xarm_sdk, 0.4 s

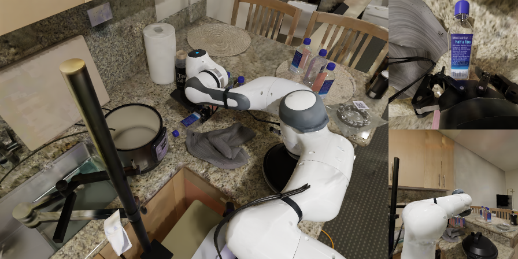R 453 544 39, 0 0 -100, 19 98 0, 88. Camera -211 70 890, 53 39 -75, 59 -81 0
arm.set_servo_cartesian([452.5, 543.7, 39.2, -179.8, -0.1, 169.0])
arm.set_gripper_position(850)

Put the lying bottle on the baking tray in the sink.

arm.set_servo_cartesian([452.4, 545.2, 43.6, -180.2, -0.5, 169.1])
arm.set_gripper_position(849)
